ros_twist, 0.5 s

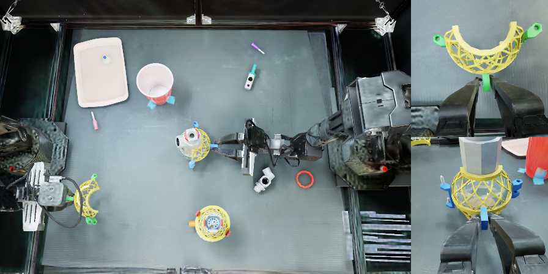R 14 -49 47, 9 96 -25, 100 -10 0, 8. L -133 320 92, 1 -49 -87, -100 -2 0, 7. Camera -207 -15 934, 27 -1 -96, 0 -100 1

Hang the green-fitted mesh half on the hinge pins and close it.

right_twist: {linear: {x: 0.000, y: 0.000, z: 0.000}, angular: {x: 0.00, y: 0.00, z: 0.00}}
right_gripper: {position: 0.000}
left_twist: {linear: {x: 0.019, y: -0.049, z: -0.006}, angular: {x: 0.01, y: 0.00, z: 0.21}}
left_gripper: {position: 0.000}
